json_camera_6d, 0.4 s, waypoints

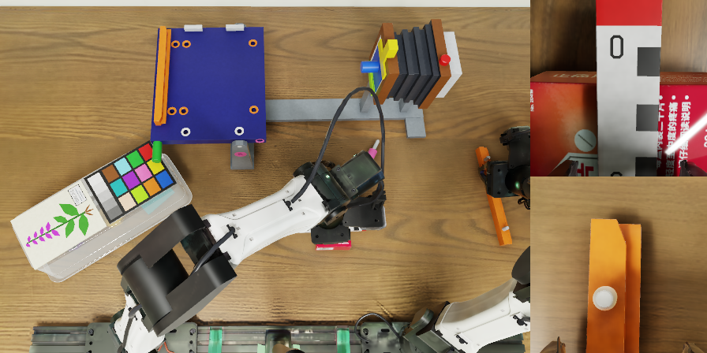R 476 -12 921, -4 -20 98, 100 -9 2, 43. L 130 93 856, 25 31 92, 3 95 -32, 36. Camera 890, 1 -33 -94
{"right": {"position": [0.476, -0.012, 0.921], "rotation": [-0.083, -0.976, -0.203, 0.996, -0.090, 0.022], "gripper": 0.043}, "left": {"position": [0.130, 0.093, 0.856], "rotation": [0.969, -0.107, -0.223, 0.030, 0.946, -0.322], "gripper": 0.036}}

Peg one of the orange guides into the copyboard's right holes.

{"right": {"position": [0.473, -0.010, 0.928], "rotation": [-0.068, -0.979, -0.191, 0.997, -0.075, 0.030], "gripper": 0.044}, "left": {"position": [0.130, 0.093, 0.856], "rotation": [0.969, -0.107, -0.222, 0.031, 0.946, -0.323], "gripper": 0.037}}
